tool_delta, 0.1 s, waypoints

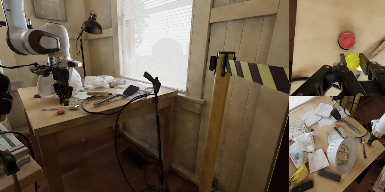R -386 235 697, -4 100 -2, -80 -3 59, 30. Camera 283, 0 28 96, 100 0 0

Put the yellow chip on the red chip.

R531497511503496499485
